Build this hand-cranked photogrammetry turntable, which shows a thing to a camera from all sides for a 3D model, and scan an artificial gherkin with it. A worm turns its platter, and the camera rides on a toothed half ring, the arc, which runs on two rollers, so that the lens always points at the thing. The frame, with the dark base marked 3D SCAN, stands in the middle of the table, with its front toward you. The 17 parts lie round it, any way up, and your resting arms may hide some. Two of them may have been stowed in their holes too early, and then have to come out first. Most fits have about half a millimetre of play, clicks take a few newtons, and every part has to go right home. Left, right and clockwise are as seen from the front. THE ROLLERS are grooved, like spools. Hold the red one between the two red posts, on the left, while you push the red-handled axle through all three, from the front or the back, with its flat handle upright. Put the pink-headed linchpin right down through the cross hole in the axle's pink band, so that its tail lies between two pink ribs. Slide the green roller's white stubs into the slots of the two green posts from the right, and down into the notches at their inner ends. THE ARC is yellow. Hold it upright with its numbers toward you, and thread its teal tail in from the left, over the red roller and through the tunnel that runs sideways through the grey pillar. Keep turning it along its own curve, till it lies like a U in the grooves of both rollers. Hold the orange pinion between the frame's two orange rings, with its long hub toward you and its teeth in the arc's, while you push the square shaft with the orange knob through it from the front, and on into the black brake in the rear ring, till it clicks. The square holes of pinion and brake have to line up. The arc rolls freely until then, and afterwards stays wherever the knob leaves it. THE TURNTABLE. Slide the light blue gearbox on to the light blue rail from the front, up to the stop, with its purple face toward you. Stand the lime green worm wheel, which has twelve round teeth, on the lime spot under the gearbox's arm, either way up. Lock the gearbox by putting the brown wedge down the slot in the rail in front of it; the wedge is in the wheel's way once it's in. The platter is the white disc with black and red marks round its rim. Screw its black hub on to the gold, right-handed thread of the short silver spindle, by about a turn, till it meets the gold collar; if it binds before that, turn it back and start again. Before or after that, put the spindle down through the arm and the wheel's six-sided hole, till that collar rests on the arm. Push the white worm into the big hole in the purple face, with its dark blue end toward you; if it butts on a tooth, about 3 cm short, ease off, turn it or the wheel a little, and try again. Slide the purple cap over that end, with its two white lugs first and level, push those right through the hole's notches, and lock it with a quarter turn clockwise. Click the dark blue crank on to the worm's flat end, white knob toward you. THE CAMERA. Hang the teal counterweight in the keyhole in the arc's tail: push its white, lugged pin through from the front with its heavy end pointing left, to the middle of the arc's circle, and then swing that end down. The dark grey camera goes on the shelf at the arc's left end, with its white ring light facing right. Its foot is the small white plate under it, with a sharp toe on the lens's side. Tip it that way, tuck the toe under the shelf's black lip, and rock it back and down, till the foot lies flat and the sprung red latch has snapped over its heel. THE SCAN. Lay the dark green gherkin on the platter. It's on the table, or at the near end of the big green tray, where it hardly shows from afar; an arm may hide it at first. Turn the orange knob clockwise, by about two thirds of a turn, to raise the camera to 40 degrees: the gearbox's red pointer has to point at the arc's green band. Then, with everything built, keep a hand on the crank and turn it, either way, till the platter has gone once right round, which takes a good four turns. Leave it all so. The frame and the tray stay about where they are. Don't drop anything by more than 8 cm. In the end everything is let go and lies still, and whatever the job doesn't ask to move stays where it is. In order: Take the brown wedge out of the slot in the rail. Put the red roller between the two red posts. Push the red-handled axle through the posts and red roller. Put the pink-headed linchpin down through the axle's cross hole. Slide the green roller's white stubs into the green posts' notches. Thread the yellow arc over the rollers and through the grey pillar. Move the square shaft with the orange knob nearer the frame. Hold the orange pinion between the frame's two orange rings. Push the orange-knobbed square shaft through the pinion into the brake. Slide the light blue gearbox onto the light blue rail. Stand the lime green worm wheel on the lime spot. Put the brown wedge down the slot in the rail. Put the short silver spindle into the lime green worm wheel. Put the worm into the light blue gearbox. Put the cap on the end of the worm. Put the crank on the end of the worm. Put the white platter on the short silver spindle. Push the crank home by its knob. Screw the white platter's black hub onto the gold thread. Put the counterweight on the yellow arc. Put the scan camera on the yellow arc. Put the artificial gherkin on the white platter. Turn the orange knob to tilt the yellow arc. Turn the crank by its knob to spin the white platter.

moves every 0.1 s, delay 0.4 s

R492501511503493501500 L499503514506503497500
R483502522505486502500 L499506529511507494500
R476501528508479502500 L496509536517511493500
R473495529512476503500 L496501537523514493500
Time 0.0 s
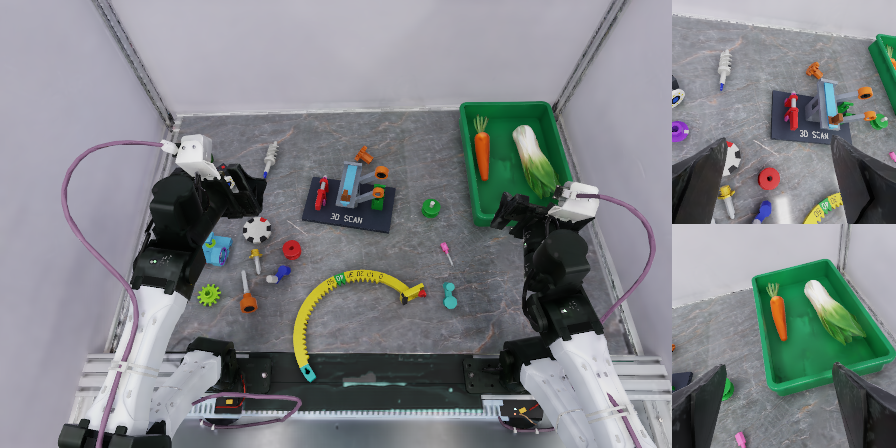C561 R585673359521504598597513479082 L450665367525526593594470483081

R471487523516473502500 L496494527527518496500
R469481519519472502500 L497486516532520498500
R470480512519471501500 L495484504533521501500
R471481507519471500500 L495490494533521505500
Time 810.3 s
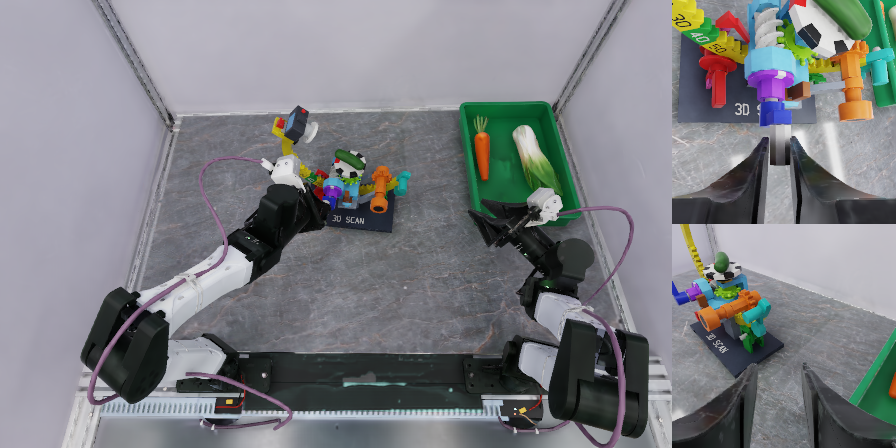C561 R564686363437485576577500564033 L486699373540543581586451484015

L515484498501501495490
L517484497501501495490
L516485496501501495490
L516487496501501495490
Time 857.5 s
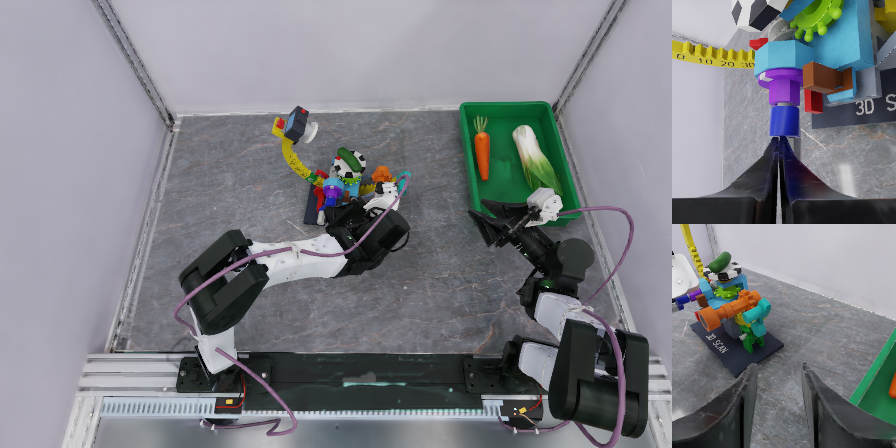C561 R564686363437485576577500564033 L488705375472530591561579493000

L503497510501500495500
L503497510501500495500
L504498505501501496500
L505499500500502497500
L504500496500502497500
L503501492500502498500
L502502490499502499540
L500503488499502499540
L498503490499502500532
L494503493
L490503496500500500500
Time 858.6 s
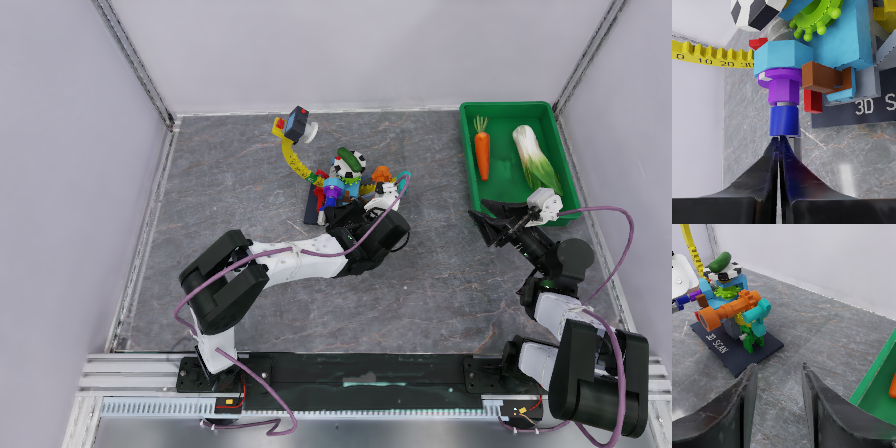C561 R564686363437485576577500564033 L489705374473530591562578492007

L490501497
L492500498
L494498498501500497500
L494497498501500497500
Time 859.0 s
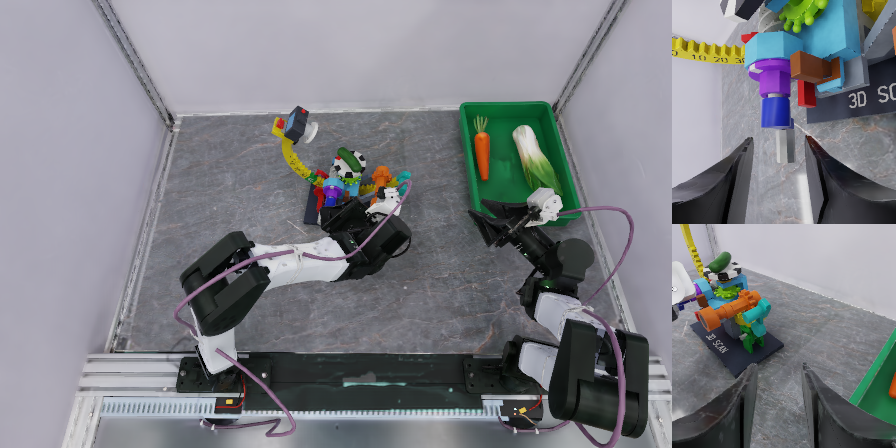C561 R564686363437485576577500564033 L489707373473531591560579491039

L495496499501500497500
L495495499501500497500
L496494499502500497500
L496494499502500497500
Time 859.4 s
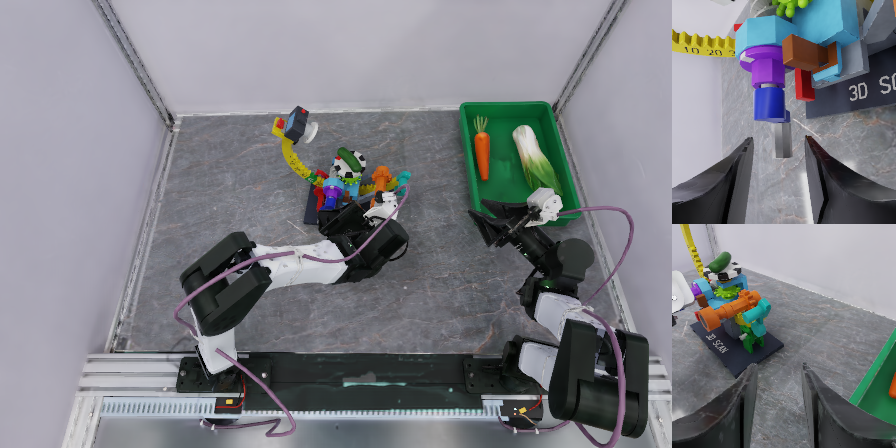C561 R564686363437485576577500564033 L487709372473531591559580490039

L496494499502500497500
L497494500501500497500
L498495501
hold
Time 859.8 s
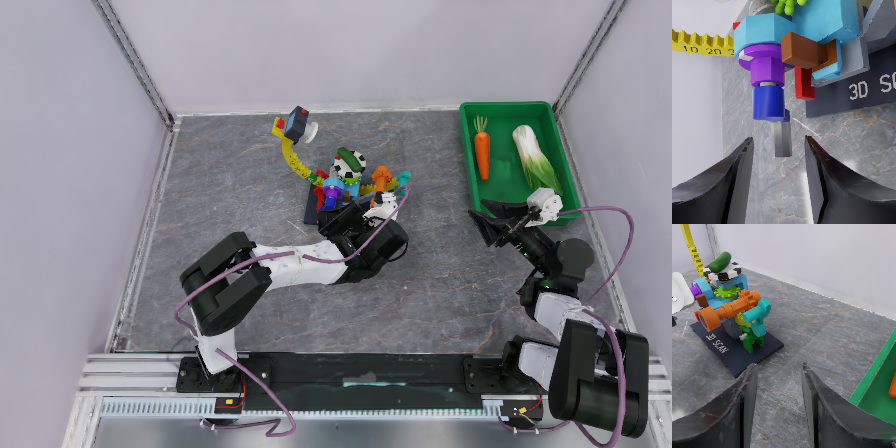C561 R564686363437485576577500564033 L487709372473531591559580490039

L499502501
L499503500
L499503500
L500503500
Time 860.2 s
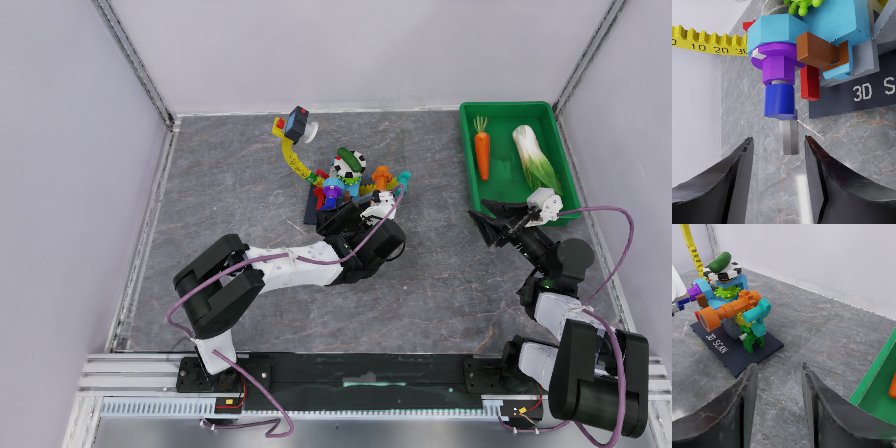C561 R564686363437485576577500564033 L487707372474531592562578492039

L500502500
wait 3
L498505501
L496508502
L495510503
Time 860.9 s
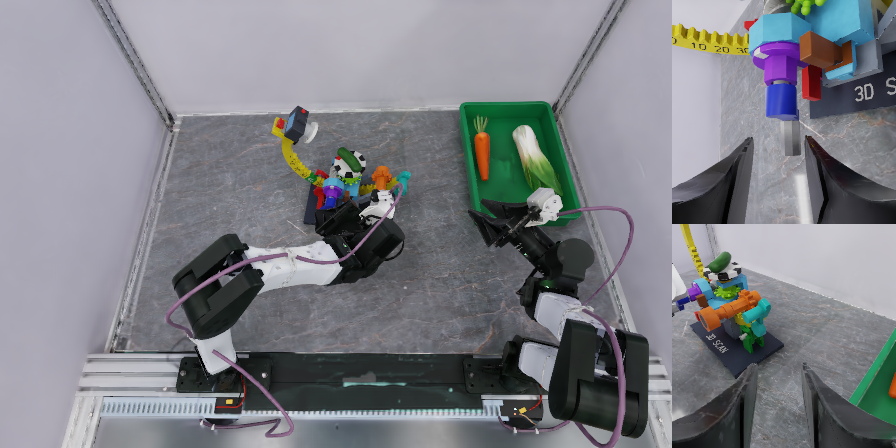C561 R564686363437485576577500564033 L486707372474531591562578492039

L497507503
L499506504
L499507504
L498509504
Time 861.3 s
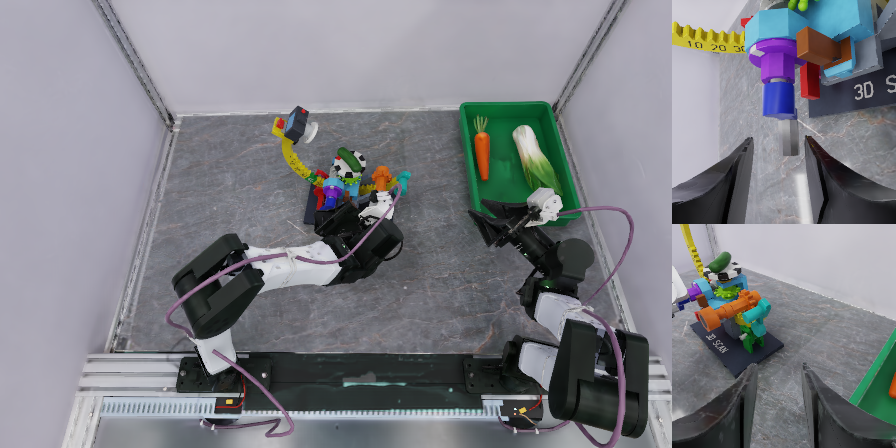C561 R564686363437485576577500564033 L485709372473532591561578491039

L498510504
L500507503501501500467
L501506502500501500467
L502505502500501501478
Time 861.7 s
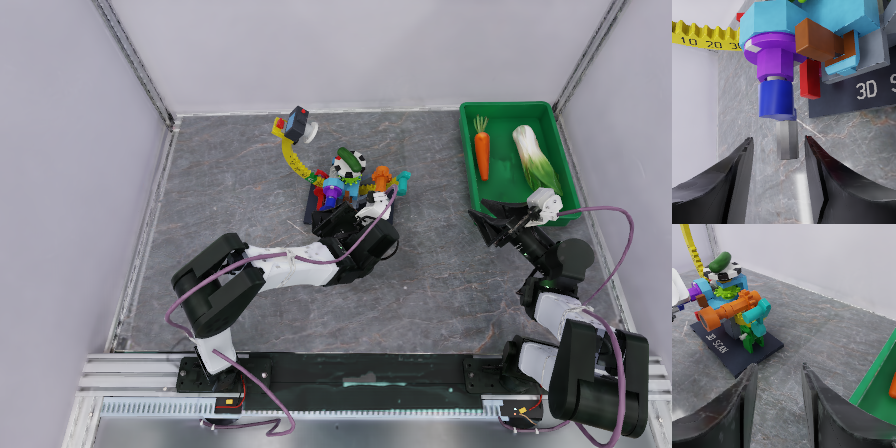C561 R564686363437485576577500564033 L484710373473532591562578491039

L502504502500501501491
L502504501500500500491
L502504501500500500491
L502504501
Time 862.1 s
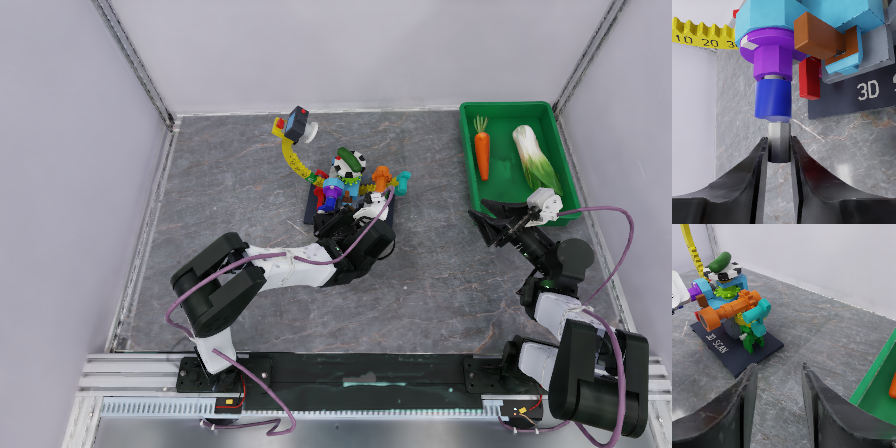C561 R564686363437485576577500564033 L483711373474531591562578491016

L501504501
L501503501
L501502501
L501502501
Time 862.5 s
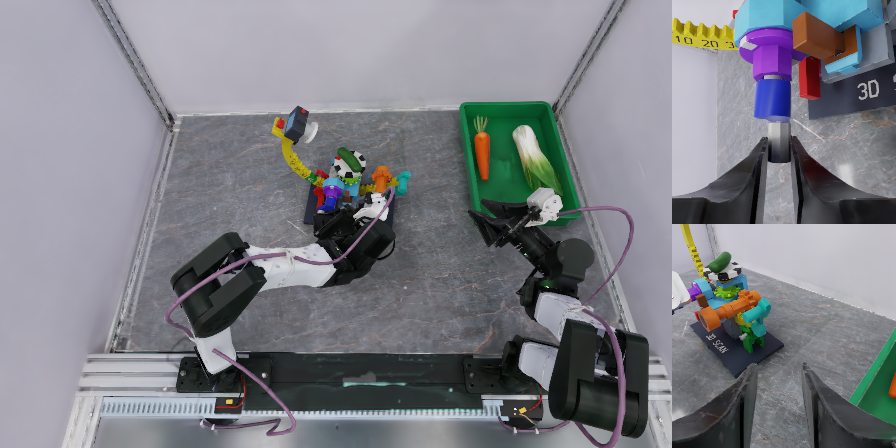C561 R564686363437485576577500564033 L483711373474531591562578491016

L501502501
L501502501
L501502501
L499500502
L497498502
L494496503501499500490
L493494504
L491492504
L490490505502498499490
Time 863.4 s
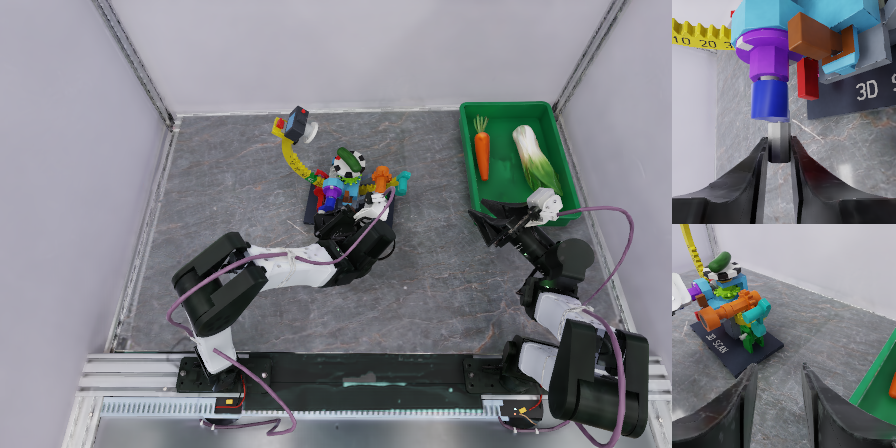C561 R564686363437485576577500564033 L483712373474531591561579491016

L489487505502497498490
L488485506502497498490
L488483506503497497490
L487481506503497497490
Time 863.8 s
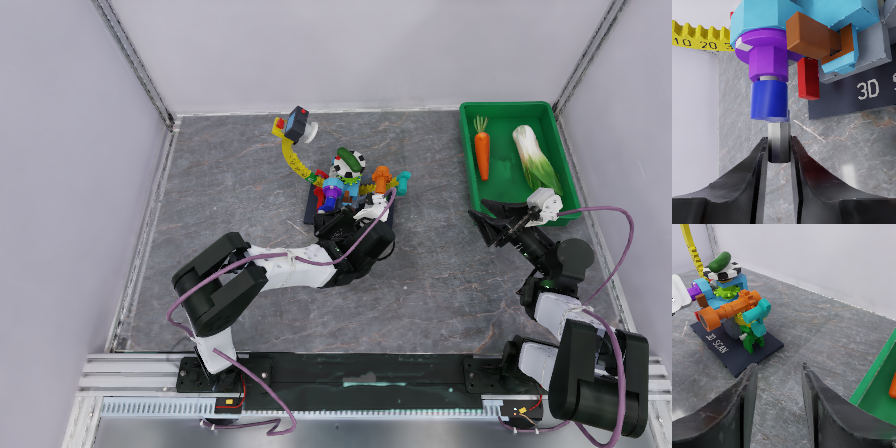C561 R564686363437485576577500564033 L483711373474531592560579490016

L489480506503497497490
L491478505503497496490
L493477505504497496490
L495476505504497496490
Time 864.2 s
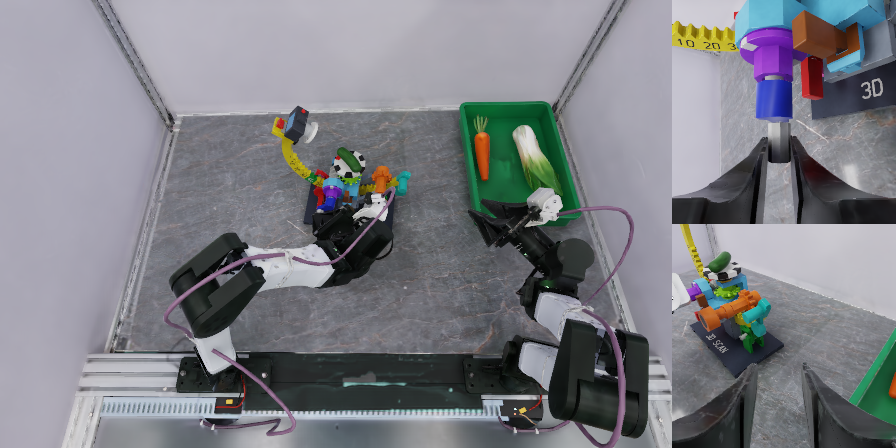C561 R564686363437485576577500564033 L482710374475531592560580490016

L496474504504497496490
L497475504504498496490
L498473504504498496490
L501472504504498495490
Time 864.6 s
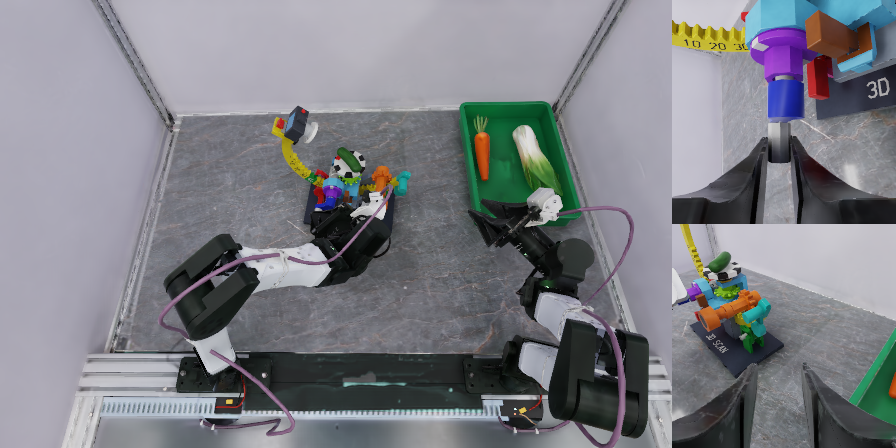C561 R564686363437485576577500564033 L481709374475531592560579489016

L503471503504498495490
L505470503504499495490
L506470503504499494490
L509470502504499493490
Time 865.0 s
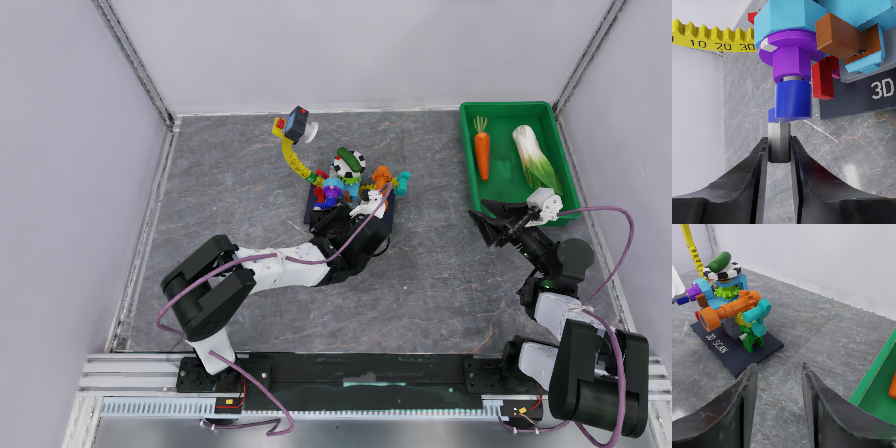C561 R564686363437485576577500564033 L481708374475531592560580489016

L512471502504500493490
L514472501505500491490
L517473501505500490490
L518473501506500490490
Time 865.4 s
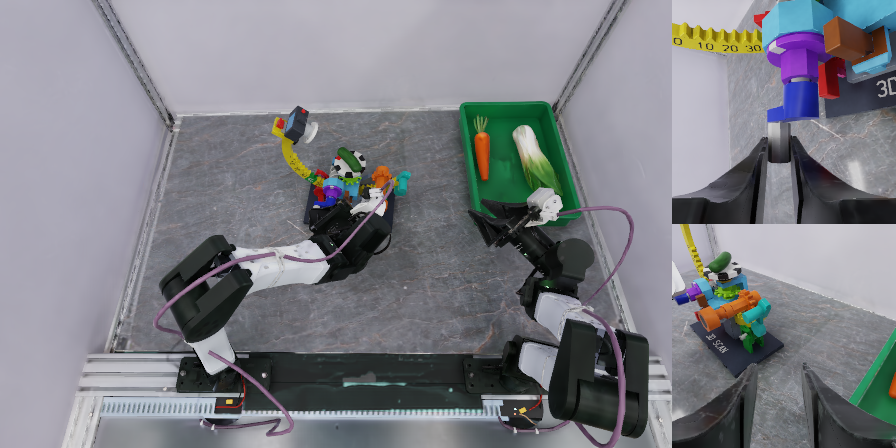C561 R564686363437485576577500564033 L481706374474532591557581488016

L519474501506500490490
L521477501505500489490
L523480501505501489490
L524483500504501489490
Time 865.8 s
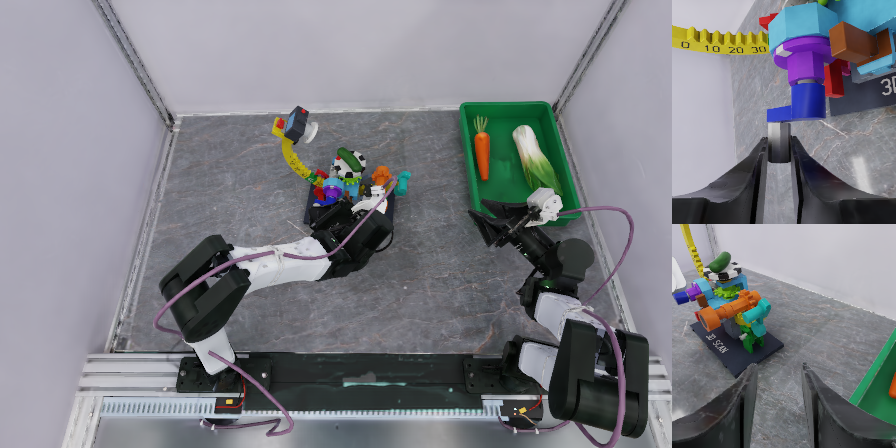C561 R564686363437485576577500564033 L481704374473533590556582487016

L523487500504501489490
L523490501504501490490
L523493501503501491490
L523496501503501491490
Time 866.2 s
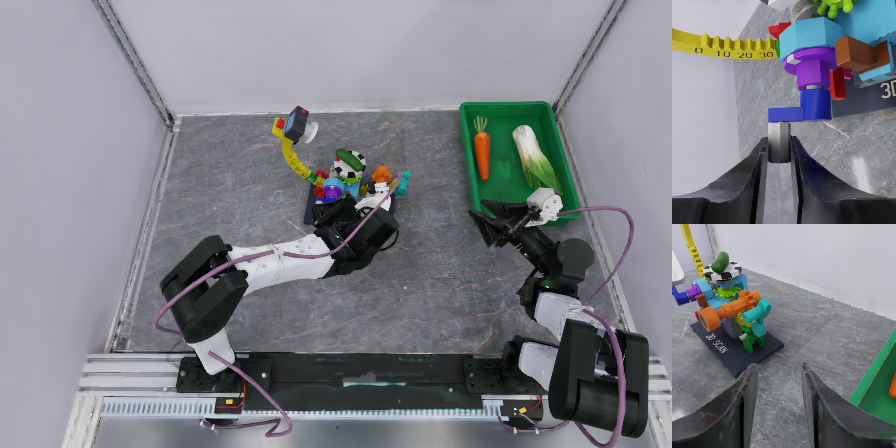C561 R564686363437485576577500564033 L483701373473532591557581488016

L525497501502501490490
L525499501502501490490
L524501500501502490490
L522504500500502490490
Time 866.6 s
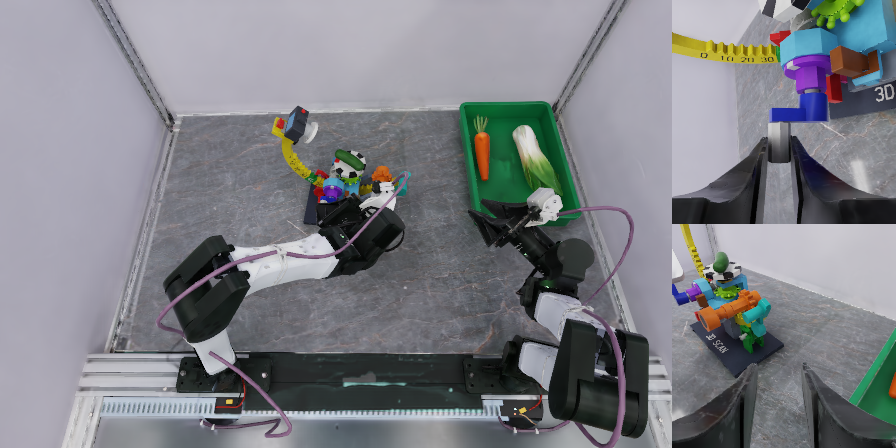C561 R564686363437485576577500564033 L486699373473531591556582489016

L520506501500501491490
L520507501500501492490
L519508501499501492490
L516509501499501493490
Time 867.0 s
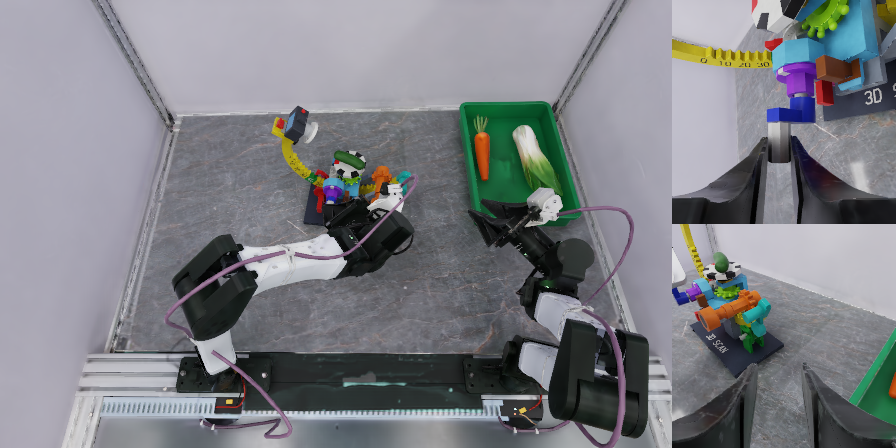C561 R564686363437485576577500564033 L489699372474530592557581489016

L513509502499500493490
L512509502500500494490
L511509502500499495490
L510508502500499495490
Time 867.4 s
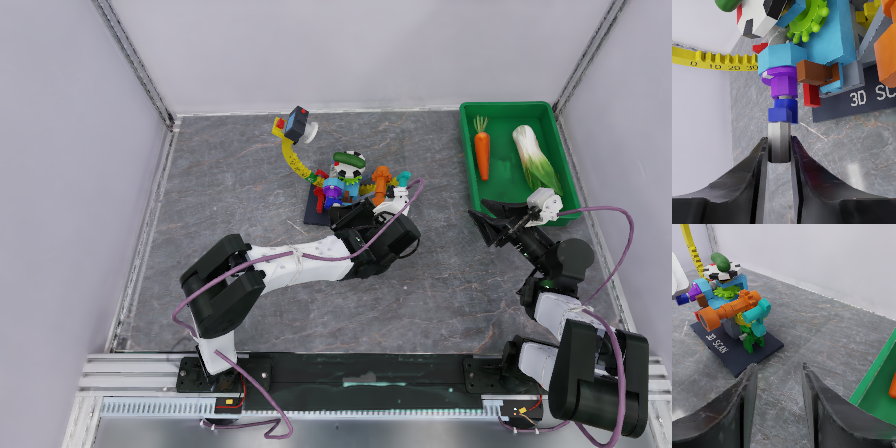C561 R564686363437485576577500564033 L493702371476532592558580488016

L508506502501499495490
L507504502501499496490
L506504502501499496490
L506505502501499496490
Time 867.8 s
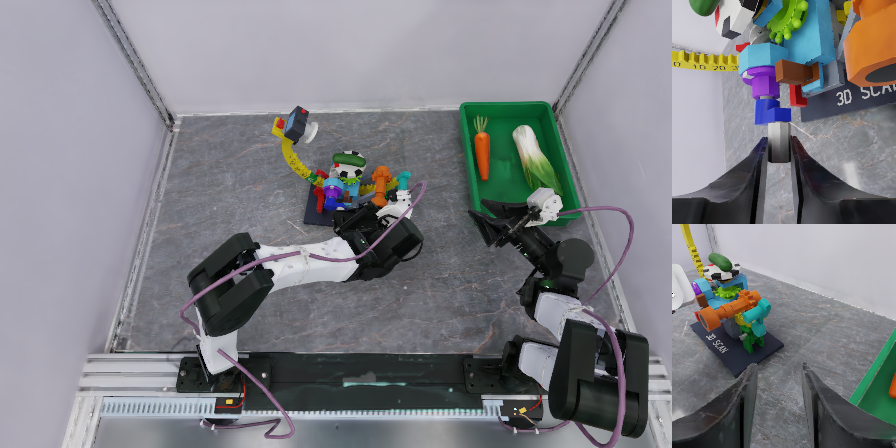C561 R564686363437485576577500564033 L495706371476533591559580487016

L506506502501499496490
L504506503501499495490
L503507503502499495490
L501508503502499495490
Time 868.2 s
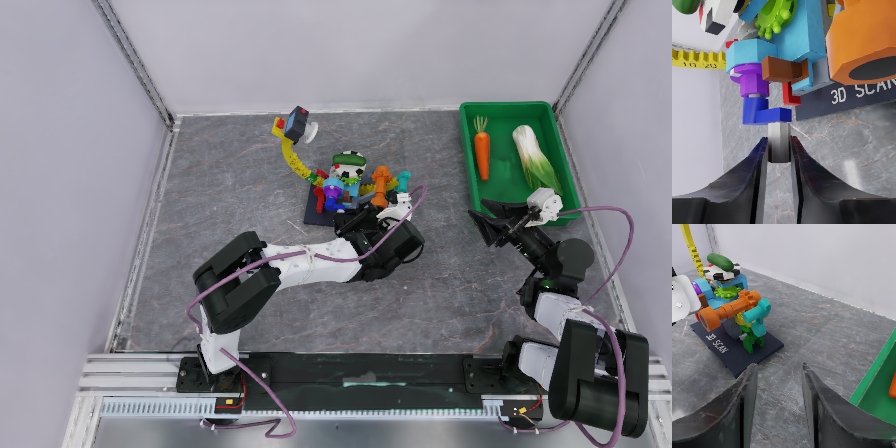C561 R564686363437485576577500564033 L494708371475533591558581487016

L500509504502499495490
L499509504501498496490
L500507504501499497490
L499507504501499497490
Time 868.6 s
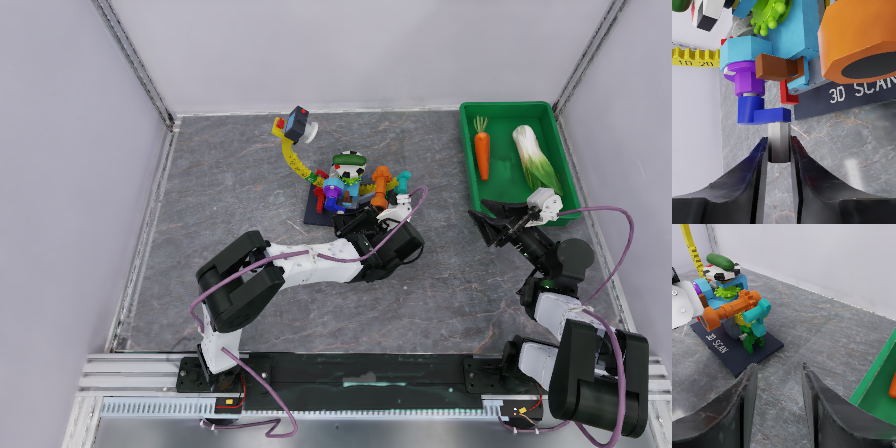C561 R564686363437485576577500564033 L494709371474533591558581487016

L497508504501499497490
L495508505501499497490
L495507505
L495507504
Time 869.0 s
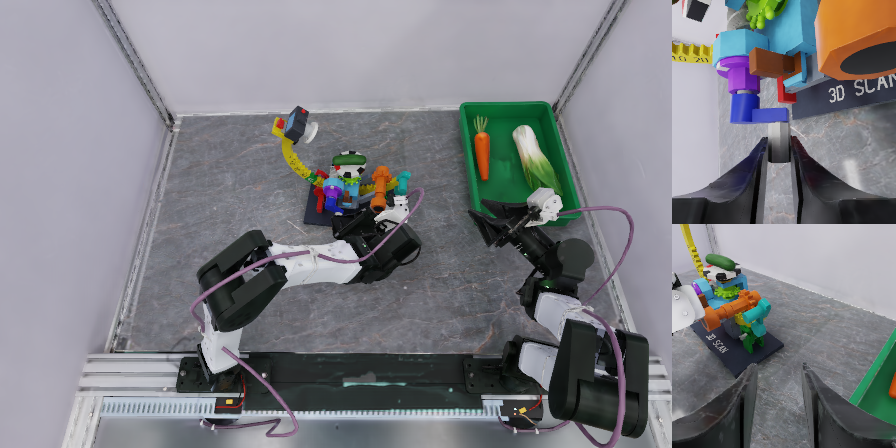C561 R564686363437485576577500564033 L493711371473532591558580489016

L495505504500500498490
L494504504
L493503504
L492503505499500497490
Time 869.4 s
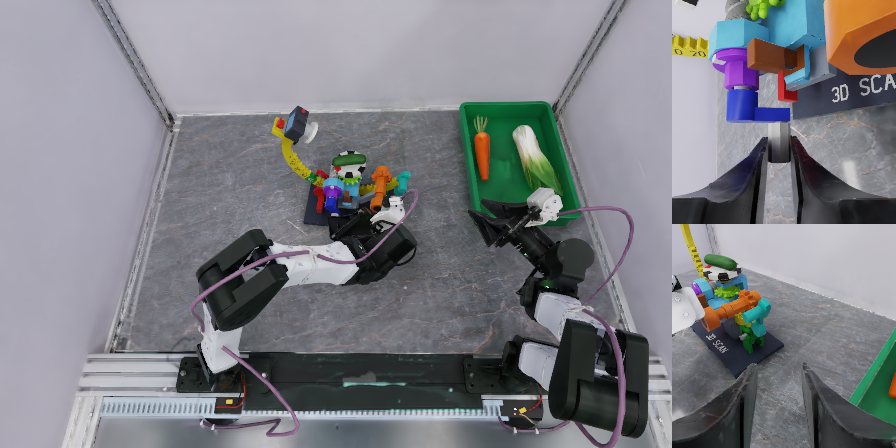C561 R564686363437485576577500564033 L490713372471530591559581492016

L492503505499501497490
L491502505499501497490
L490501505498501497490
L489500505498500497490
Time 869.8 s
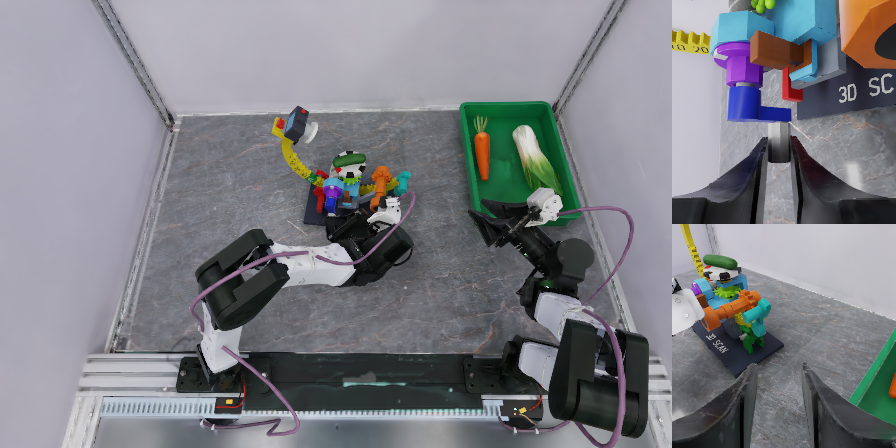C561 R564686363437485576577500564033 L488713372470528591558581494016

L489499505498500497490
L488499505498500497490
L487497506498500498490
L487495506
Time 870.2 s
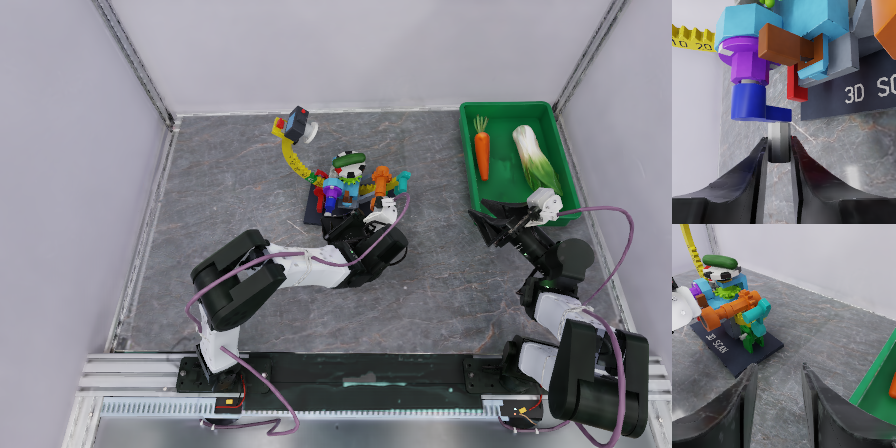C561 R564686363437485576577500564033 L487713373470527592558581495016

L487494506499500498490
L486493506
L486492506
L487491506
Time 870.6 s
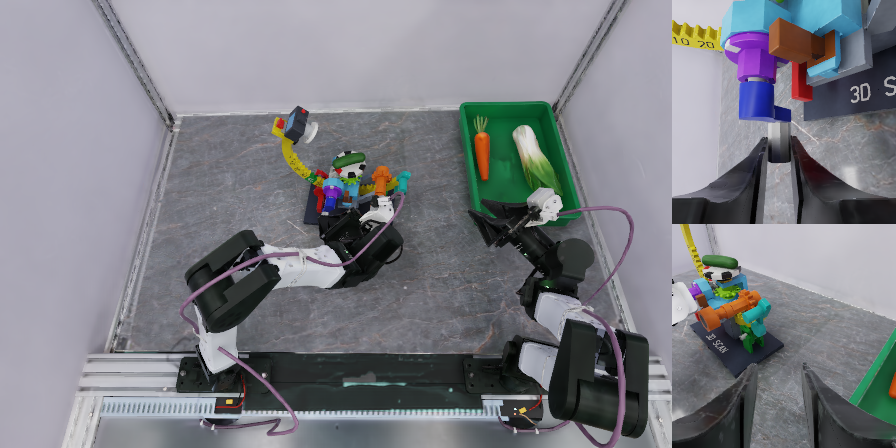C561 R564686363437485576577500564033 L485713373471528592559580494016

L487489506
L487487506500498498490
L487485506501498497490
L487484507501498497490
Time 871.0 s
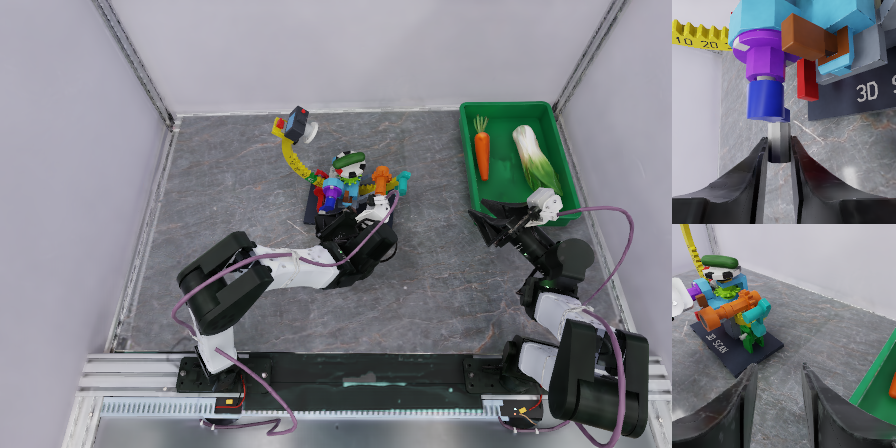C561 R564686363437485576577500564033 L483712373473529592560580493016

L488483506502498497490
L490481506502497497490
L491480506502497497490
L492478506502497496490
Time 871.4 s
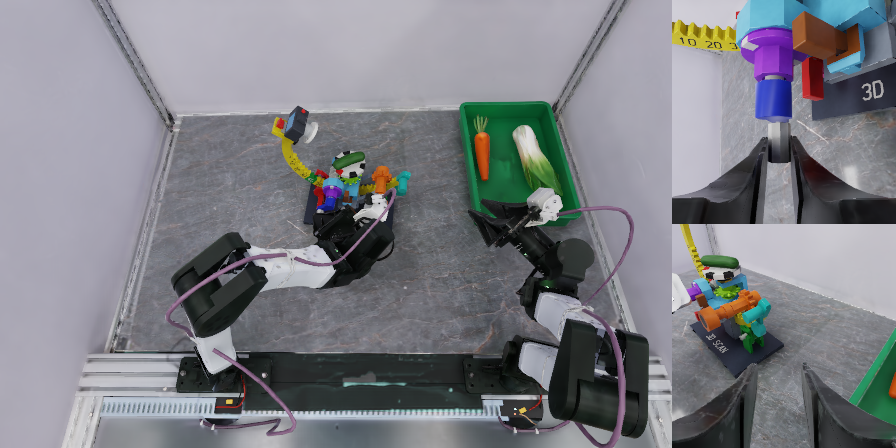C561 R564686363437485576577500564033 L482711373474530592560580491016

L492476506502497496490
L494475505503497496490
L497474505503498497490
L499474504503498497490
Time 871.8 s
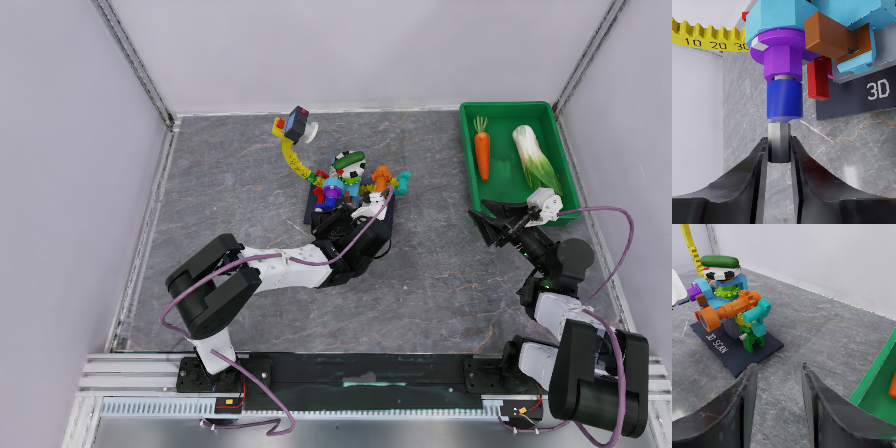C561 R564686363437485576577500564033 L482709374475530592560579490016

L501472504503498496490
L503471503504498495490
L503472503504499495490
L503474503505499494490
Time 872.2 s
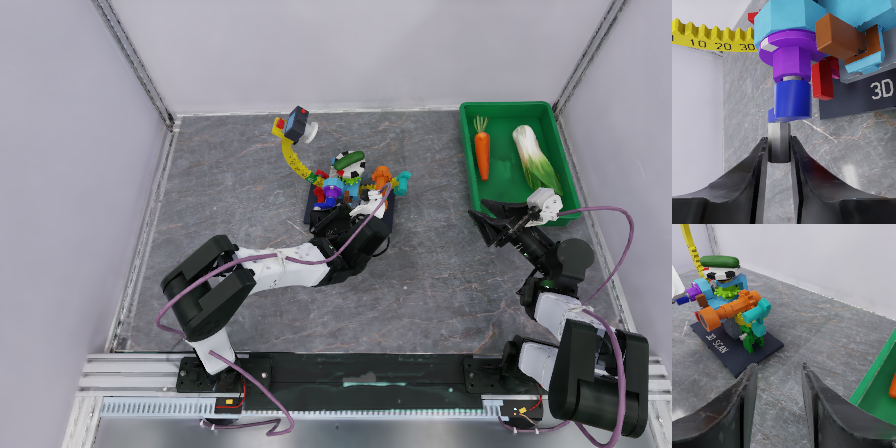C561 R564686363437485576577500564033 L481708374475531592560579489016

L504475503505499493490
L504476504505499494490
L504477504504499494490
L504478504504499494490
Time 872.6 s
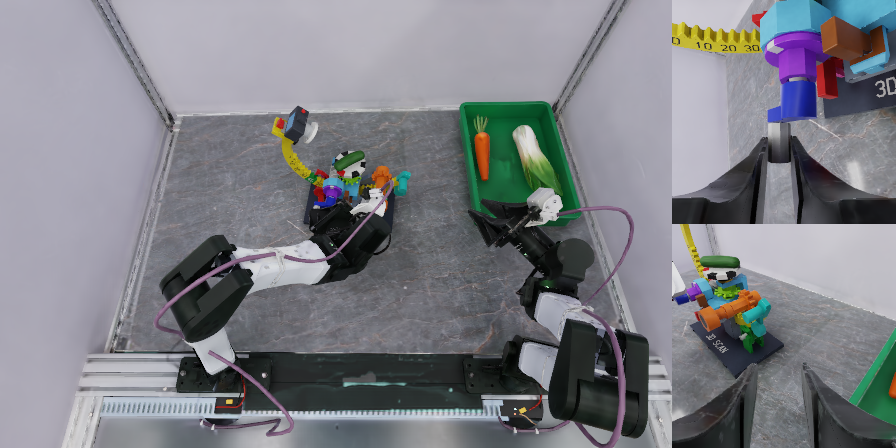C561 R564686363437485576577500564033 L481706374474532591559580489016

L504479503505499494490
L504484503505499494490
L503488504504498495490
L503488504504498495490
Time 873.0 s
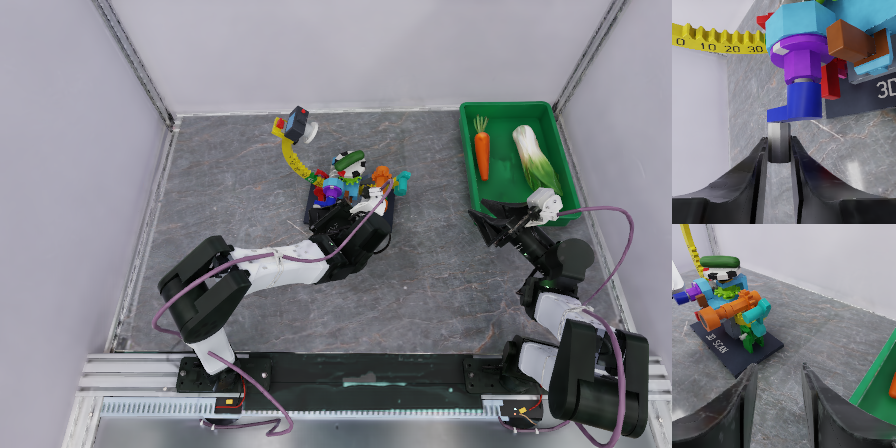C561 R564686363437485576577500564033 L481705374474532591559580489016

L503488504504498495490
L503489504505498495490
L503489504505498495490
L503489504505498495490
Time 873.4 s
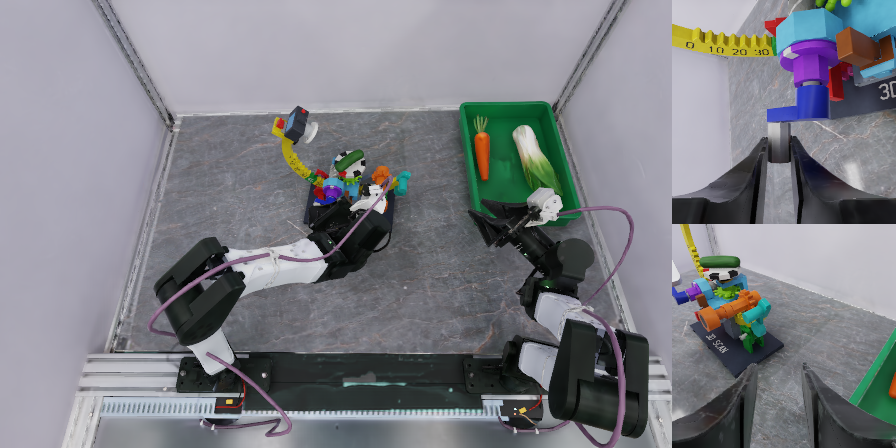C561 R564686363437485576577500564033 L481703374475532591559580488016

L506486503505498494490
L510482502504499494490
L515481501504499494490
L519482500504500493490
L522487499503500493490
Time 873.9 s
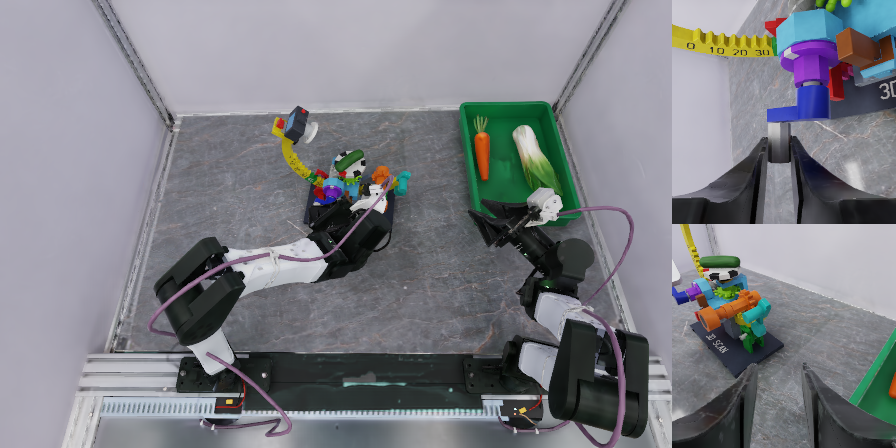C561 R564686363437485576577500564033 L481703374475532591559580488016

L523492499503499493490
L522498499502499495490
L521502499502498496490
L520506499502498497490
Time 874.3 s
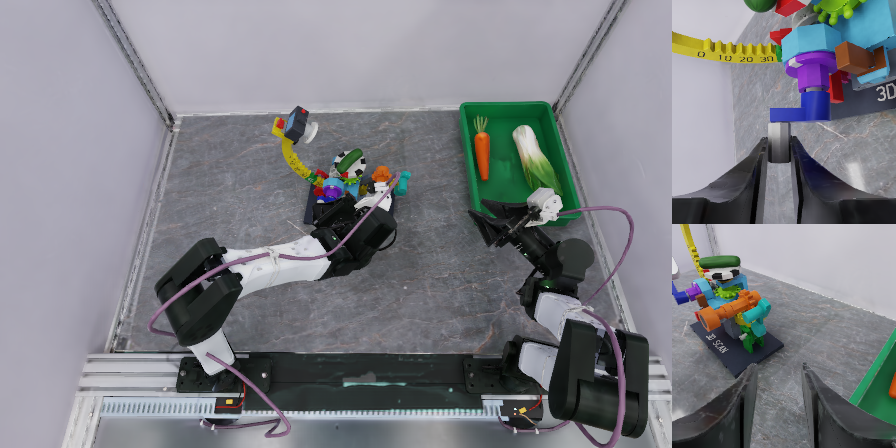C561 R564686363437485576577500564033 L485699373477533592560579487016

L520509498502498498490
L518513498502498498490
L517516498
L515518499501498498490
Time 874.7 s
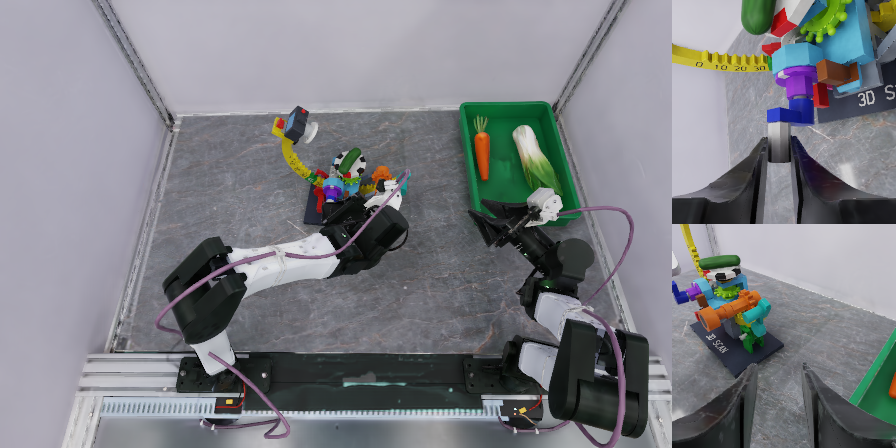C561 R564686363437485576577500564033 L490699372478534591561578485016

L513521499
L510523499500499500490
L508525500
L503525501501498500490
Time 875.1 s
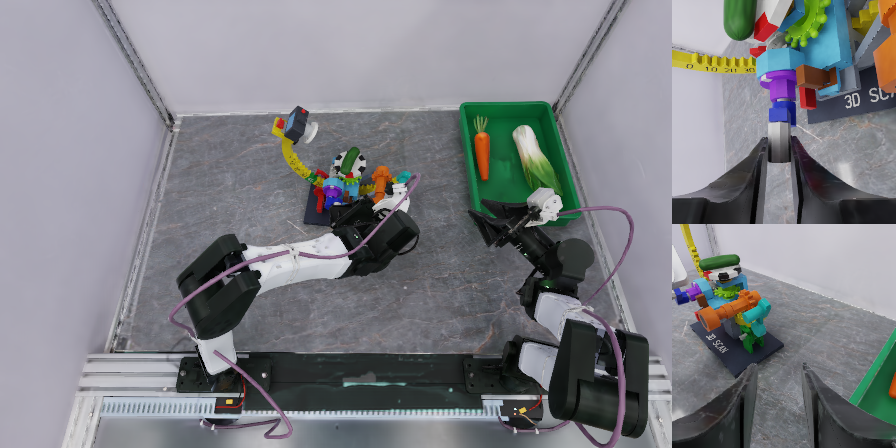C561 R564686363437485576577500564033 L494701371477533591561578487016

L499527503501498501490
L495528503
L491530504500497501490
L486528505500497501490
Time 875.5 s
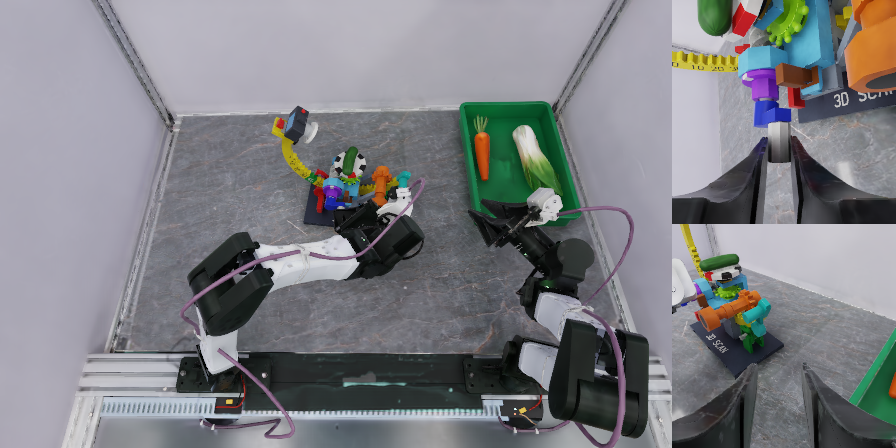C561 R564686363437485576577500564033 L495705371476533591560579487016

L482527506500497502490
L478524506500497503490
L475520507500497504490
L475512507500497504490
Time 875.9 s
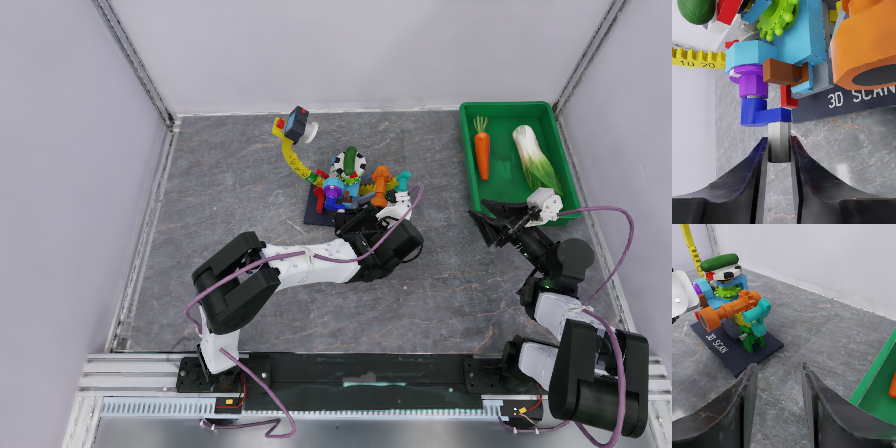C561 R564686363437485576577500564033 L495708371476532592562578489016

L476507507501498502490
L478502507
L478498507
L481494507500500500490
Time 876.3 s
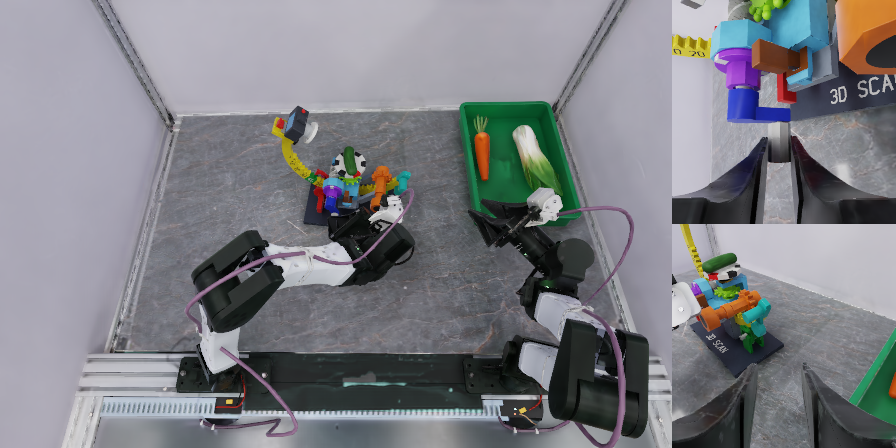C561 R564686363437485576577500564033 L489713372472530591560579492016

L482492507501500499490
L485490507
L486488507
L489486507501500497490
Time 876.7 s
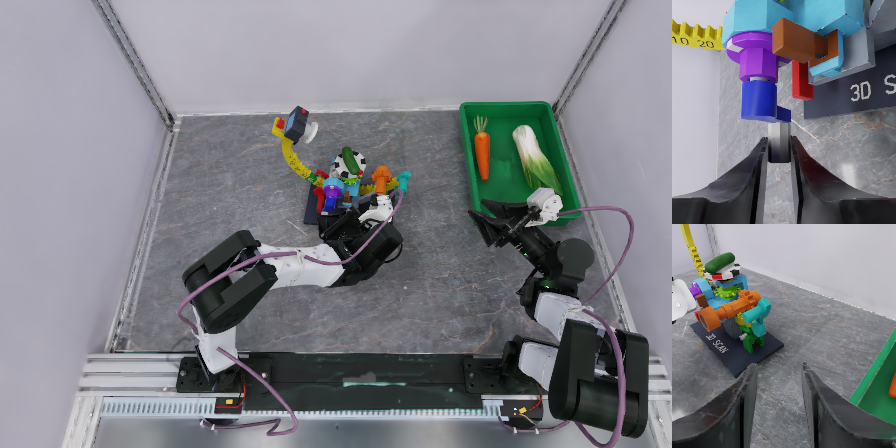C561 R564686363437485576577500564033 L484712373471529591560580493016

L491485506501500496490
L495483505501500496490
L499483504501500495490
L503483504501500496490
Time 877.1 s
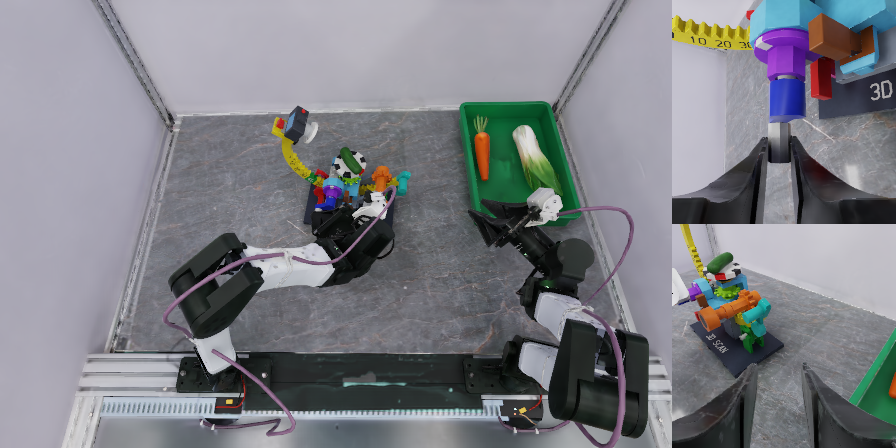C561 R564686363437485576577500564033 L481708373472529592559580493016

L505482503501500496490
L509482502501500496490
L513481502501500495490
L517482501502501494490
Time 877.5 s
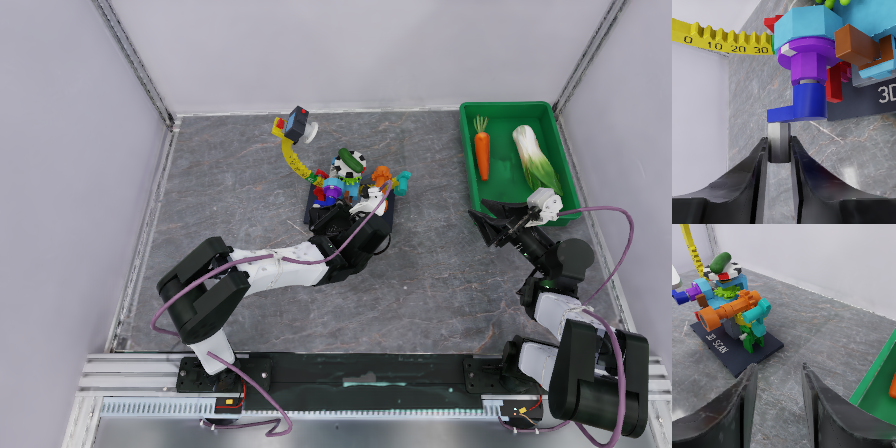C561 R564686363437485576577500564033 L481704373474530592560579491016

L520486500502501493490
L521492499502500493490
L522495499501500494490
L522500499501499496490
